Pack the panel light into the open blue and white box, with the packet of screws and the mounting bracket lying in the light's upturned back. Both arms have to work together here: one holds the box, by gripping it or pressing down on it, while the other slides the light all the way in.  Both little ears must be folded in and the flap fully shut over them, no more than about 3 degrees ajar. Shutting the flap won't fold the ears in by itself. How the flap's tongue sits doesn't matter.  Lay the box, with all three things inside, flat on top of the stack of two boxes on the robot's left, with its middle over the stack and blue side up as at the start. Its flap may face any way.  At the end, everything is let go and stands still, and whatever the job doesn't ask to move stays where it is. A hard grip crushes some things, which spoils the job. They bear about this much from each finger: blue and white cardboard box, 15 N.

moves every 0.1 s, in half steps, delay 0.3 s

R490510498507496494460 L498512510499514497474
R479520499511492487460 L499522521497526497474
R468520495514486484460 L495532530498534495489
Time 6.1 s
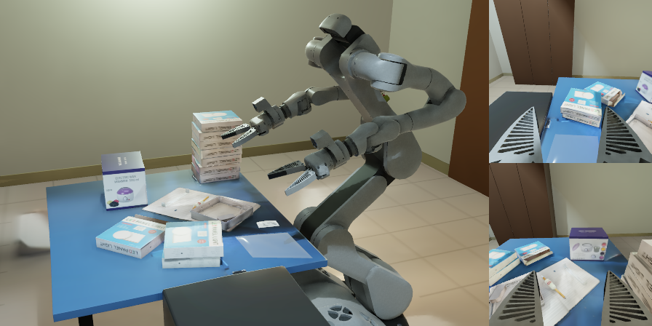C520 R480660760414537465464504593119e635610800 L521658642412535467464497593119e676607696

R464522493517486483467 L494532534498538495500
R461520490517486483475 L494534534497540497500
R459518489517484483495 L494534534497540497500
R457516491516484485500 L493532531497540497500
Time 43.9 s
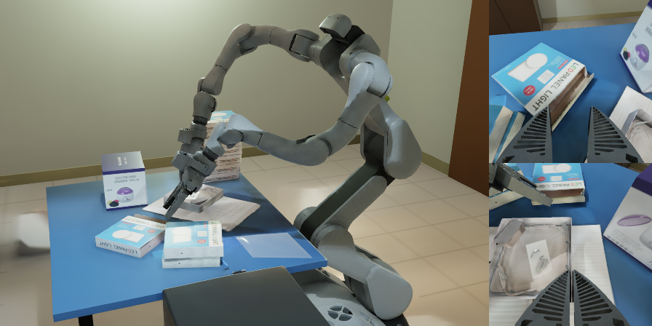C520 R437700741477586455413502550002e502578832 L427702684440579487480500598071e555640666

hold
hold
hold
L502500501500500500460
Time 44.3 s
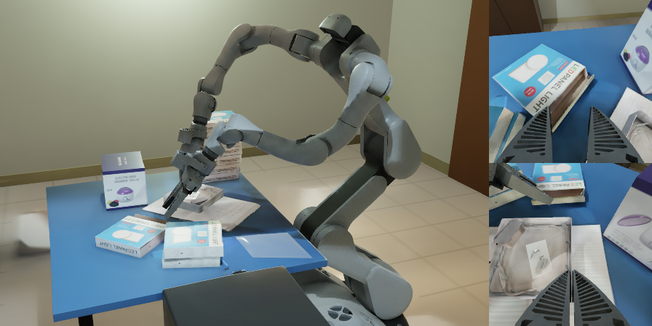C520 R437700741477586455413502550002e502578832 L427701684439578487479500598071e554640666

L502500501500500500460
L501500503500500500460
L501500503501500498472
L501500503501500498481
hold
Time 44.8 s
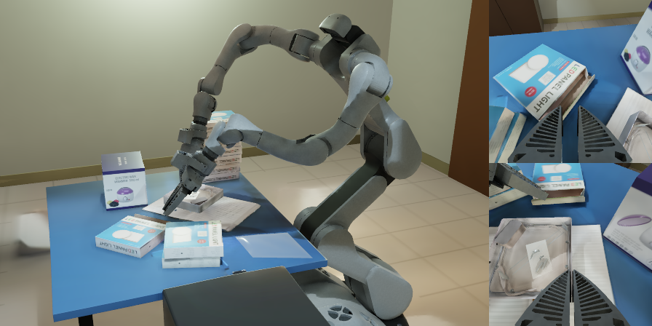C520 R437700741477586455413502550002e502578832 L427701683439578487479501598023e554640666

hold
hold
L500500483499488502500
L498500465499474504500
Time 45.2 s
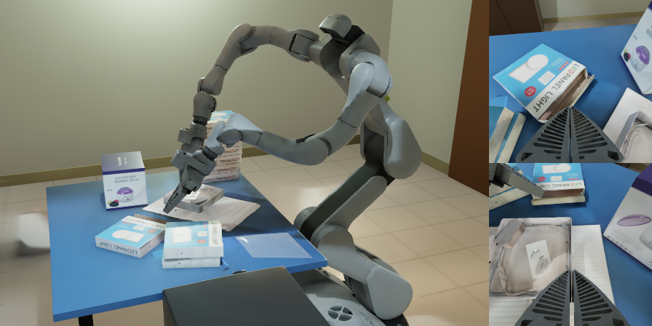C520 R437700741477586455413502550002e502578832 L427701684440579487479500598000e554640667

L500504464501472504500
L502508471501474504500
L503528480499484504500
L503548492499492502500
L507540492e511508510
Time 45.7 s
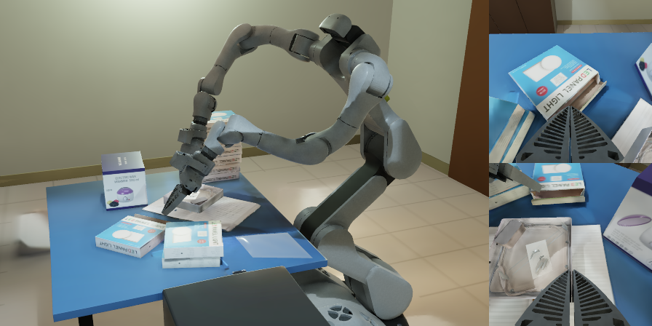C520 R437700741477586455413502550002e502578832 L427700678440577477465500594000e555641670

L509522488e511508510
L512510491
L512504485
L508504467
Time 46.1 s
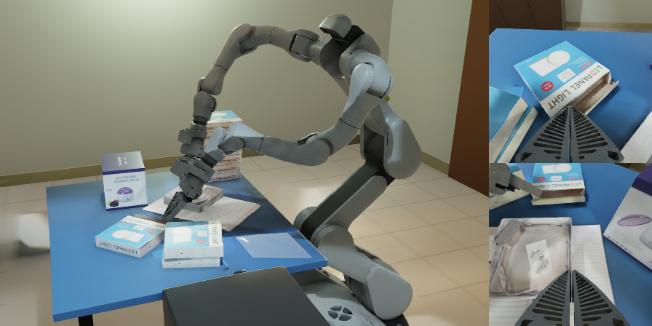C520 R437700741477586455413502550002e502578832 L427707675441576474459500591000e557643672

L503504456
L498500454
L498500452
L500476470
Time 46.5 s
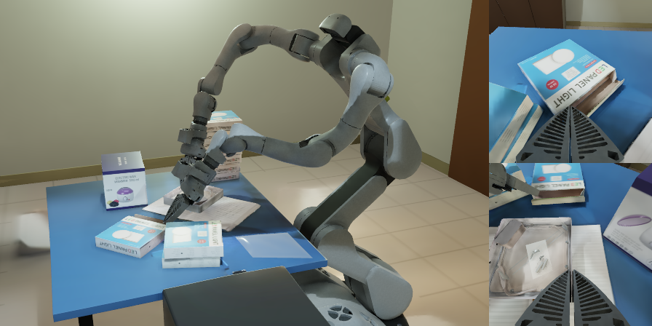C520 R437700741477586455413502550002e502578832 L428707672441576474459499591000e559644671

L500454487498502499500
L469460486499514504500
L440480478499524508500e478472445
L445494463497520508500e481472442
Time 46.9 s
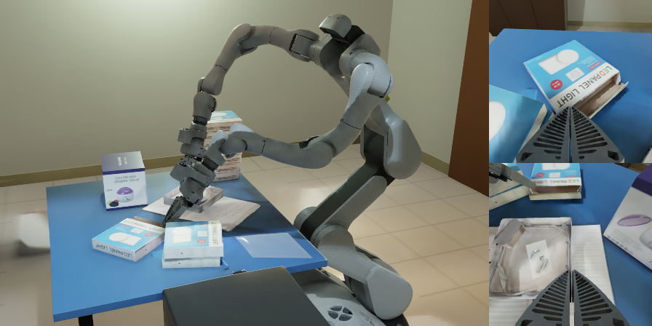C520 R437700741477586455413502550002e502578832 L428705665441576474459500591000e558643666

L446496457495520507500
L437496458495522509500
L440494448495520509500
L443492452495518509500
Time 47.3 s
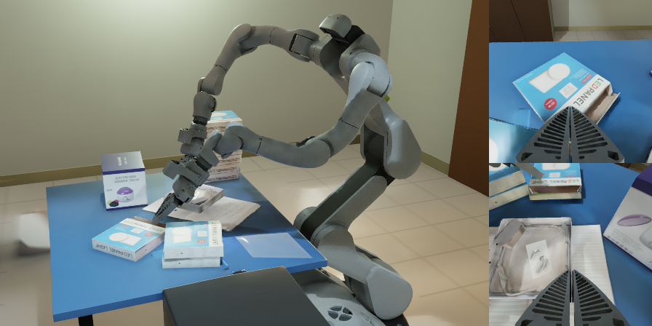C520 R437700741477586455413502550002e502578832 L419702664435574484474498596000e555638658

L446492455495516509500
L453492459495514507500
L462492465495512507500
L474490473496506505500
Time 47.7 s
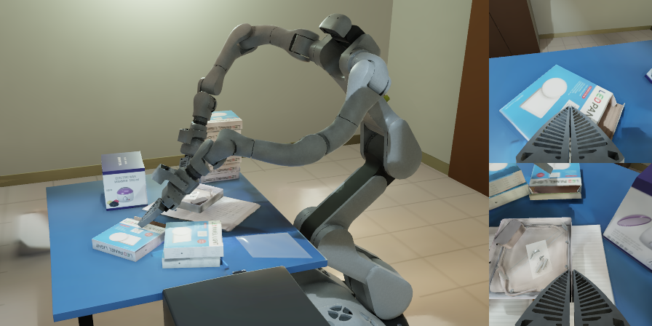C520 R437700741477586455413502550002e502578832 L408702659429570493489498599000e550630648

L480494480499504504500
L480498486499506504500
L487498484
L493500489
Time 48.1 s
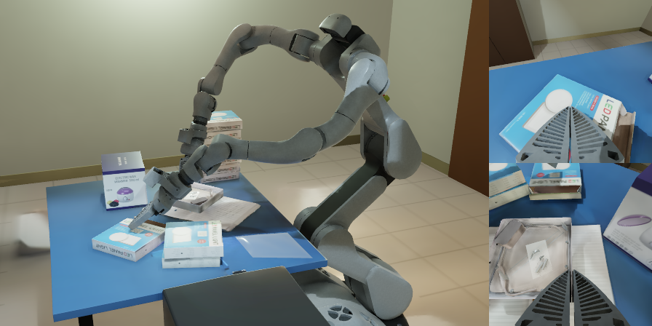C520 R437700741477586455413502550002e502578832 L402701655427568498496499600000e546623645

L496508492
L498510495
L496508499
L496504499
